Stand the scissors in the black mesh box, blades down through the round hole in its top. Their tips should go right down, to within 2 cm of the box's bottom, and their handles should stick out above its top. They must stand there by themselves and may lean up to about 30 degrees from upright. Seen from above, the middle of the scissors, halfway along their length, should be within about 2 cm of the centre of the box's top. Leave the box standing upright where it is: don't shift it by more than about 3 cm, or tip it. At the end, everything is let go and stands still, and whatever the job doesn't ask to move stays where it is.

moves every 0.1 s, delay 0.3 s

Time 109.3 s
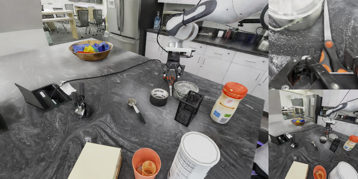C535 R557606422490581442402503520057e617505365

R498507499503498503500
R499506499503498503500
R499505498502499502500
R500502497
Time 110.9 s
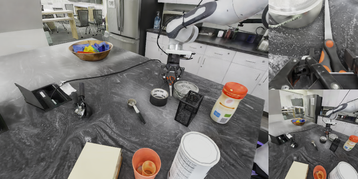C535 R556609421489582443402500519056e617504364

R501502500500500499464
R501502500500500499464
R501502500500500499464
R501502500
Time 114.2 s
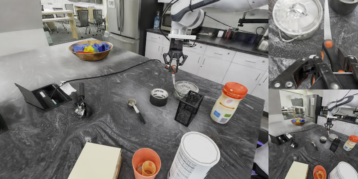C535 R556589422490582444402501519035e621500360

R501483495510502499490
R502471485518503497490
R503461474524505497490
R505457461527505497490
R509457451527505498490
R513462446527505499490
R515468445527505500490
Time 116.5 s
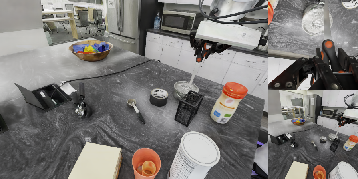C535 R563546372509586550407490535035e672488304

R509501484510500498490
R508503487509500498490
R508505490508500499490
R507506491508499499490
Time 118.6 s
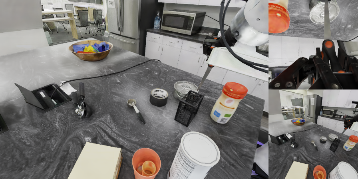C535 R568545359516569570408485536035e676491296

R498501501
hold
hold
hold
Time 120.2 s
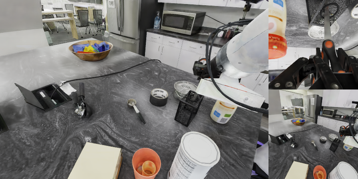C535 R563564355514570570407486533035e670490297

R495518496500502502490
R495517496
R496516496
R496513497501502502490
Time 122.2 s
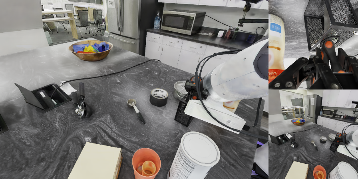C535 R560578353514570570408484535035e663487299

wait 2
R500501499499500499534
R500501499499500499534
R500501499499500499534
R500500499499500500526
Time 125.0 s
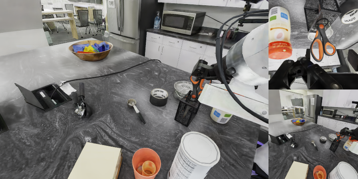C535 R557556339514569571408483535069e666488298

R498502499
R498500500
hold
hold
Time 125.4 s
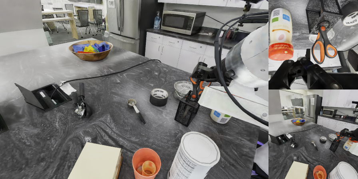C535 R557557338515570570408485535069e665488298

hold
hold
hold
hold
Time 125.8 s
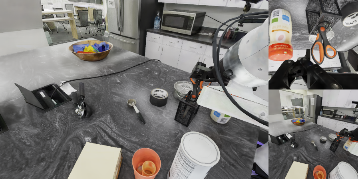C535 R557557338515570569408485535069e665488298

hold
hold
hold
hold
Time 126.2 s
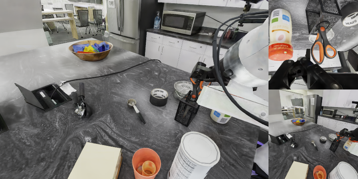C535 R557557338515570569408485535069e665488298

hold
hold
hold
hold
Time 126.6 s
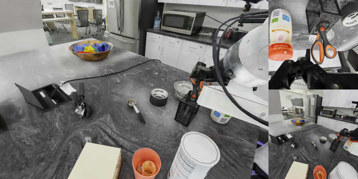C535 R557557338515570569408485535069e665488298

hold
hold
hold
hold
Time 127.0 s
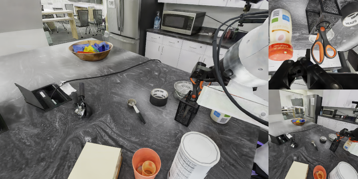C535 R557557338515570569408485535069e665488298

done
